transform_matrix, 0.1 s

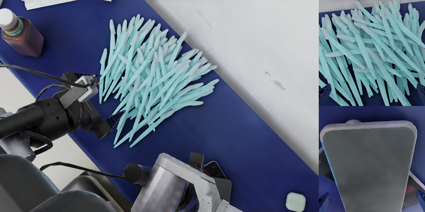R 245 -88 32, 14 -20 -97, 80 60 0, 103. L 245 222 95, 80 -12 -59, -14 -99 0, 103. Camera 199 -1 1021, 12 13 -98, 73 -68 0
right matrix: -0.579 0.803 0.144 0.245 0.778 0.596 -0.200 -0.088 -0.246 -0.004 -0.969 0.032; gripper: 0.103
left matrix: 0.583 -0.143 0.800 0.245 -0.082 -0.990 -0.117 0.222 0.808 0.003 -0.589 0.095; gripper: 0.103

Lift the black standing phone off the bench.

right matrix: -0.584 0.799 0.145 0.244 0.773 0.602 -0.201 -0.088 -0.248 -0.005 -0.969 0.028
